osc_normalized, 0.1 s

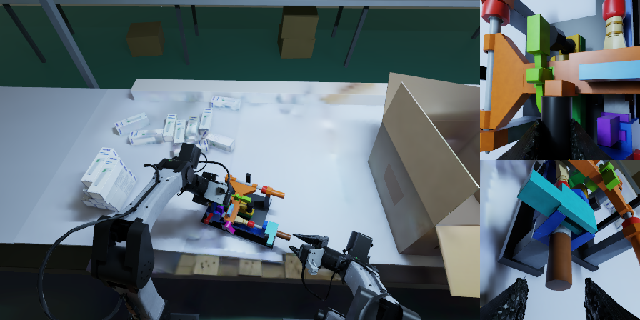R 239 -167 94, 52 79 -32, 73 -23 64, 41. L 367 74 149, 15 -60 -78, -87 29 -39, 20. Camera -53 -8 872, 62 3 -78, 4 -100 -1

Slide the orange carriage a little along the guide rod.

[0.000, 0.000, 0.000, 0.000, 0.000, 0.000, 0.12, 0.000, -0.003, 0.001, -0.003, 0.000, -0.004, 1.00]
